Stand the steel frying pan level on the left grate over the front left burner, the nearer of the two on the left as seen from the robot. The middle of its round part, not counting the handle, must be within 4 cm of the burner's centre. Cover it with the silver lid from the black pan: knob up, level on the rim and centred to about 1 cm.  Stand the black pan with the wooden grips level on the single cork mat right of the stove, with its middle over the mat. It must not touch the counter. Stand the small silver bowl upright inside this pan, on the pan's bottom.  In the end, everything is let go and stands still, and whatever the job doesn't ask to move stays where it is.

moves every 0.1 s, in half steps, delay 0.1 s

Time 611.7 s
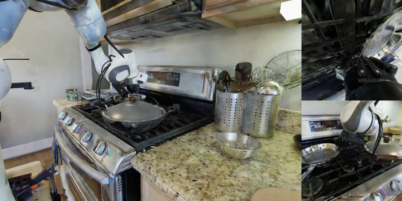C512 R479558501509585553445460574004e430448379

R493454507507502503497
R491466504505502503497
R492484500
R493498497
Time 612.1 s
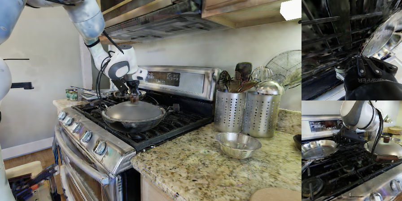C512 R479552502509583555446458573004e430446377

R498508498
R502510500
R505506503
R507502505
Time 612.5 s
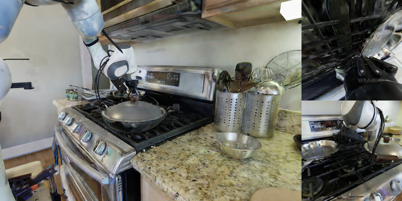C512 R477552501508584554447457573004e429445376

R505500507
R505500507
R503500507
R503500507
R503500507
R486500503
R469502496
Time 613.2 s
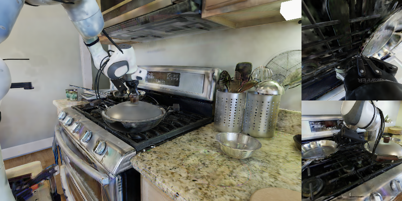C512 R478552501508583555447457573004e429445376

R433504482
R402506466
R373506451
R356502438
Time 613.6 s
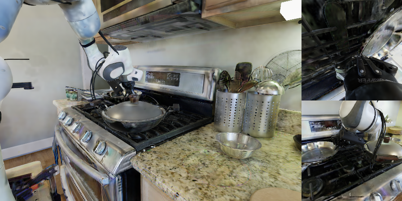C512 R470554502508583556446457572004e427445376

R354494430
R364490426
R384490426
R401490431
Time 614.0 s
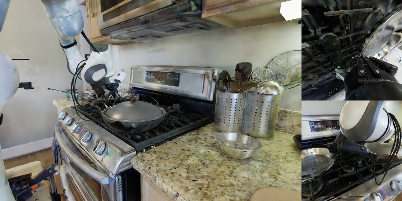C512 R447556496507583555445457571004e418441374

R434504443
R461516454
R488522468
R504520477
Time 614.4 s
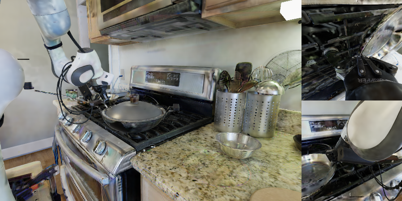C512 R435558490507583555445457572004e412438371

R508512486
R507504493
R505500493
R503500493
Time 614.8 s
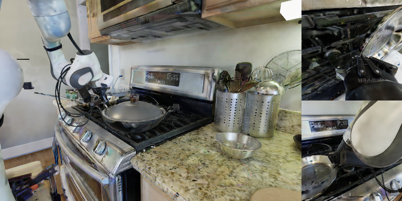C512 R435560489507583555446457572004e412439372

R503500493502502500531
R501500494502502500531
R500504492500500500528
R499518484494496499518
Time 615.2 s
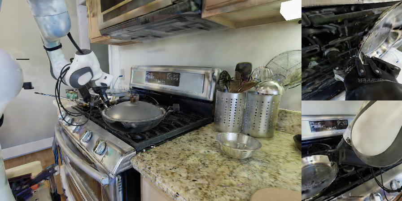C512 R436558490509581557448455572021e413438372

R499524482494496499508
R499524484494496499500
R498518488494496499500
R499512494
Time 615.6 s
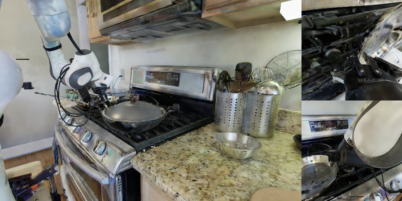C512 R436559489509582556448456573034e413438371

R500506498
R502504502
R502502502
R505500503
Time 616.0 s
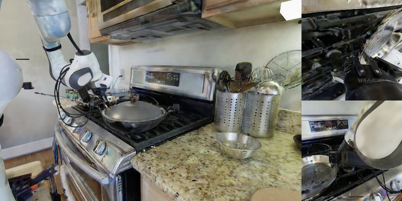C512 R435560488508583555447457573034e413438371

R501484494
R497470484
R487434472499496496500
R478404457497492496500
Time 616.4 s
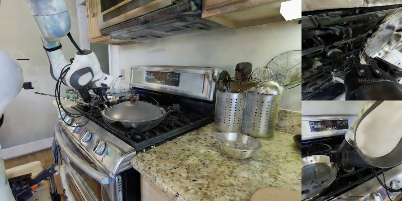C512 R437559487509583555446458573034e412437370

R463380466492482491514
R462398471493484495514
R456392482488476490511
R454388494483468485514
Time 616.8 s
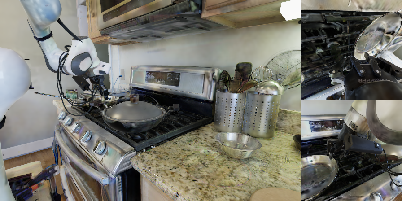C512 R434545485509585552436464568048e407431360

R449374510478462480513
R437366530477456476523
R427366546477452474514
R419396558479452474523
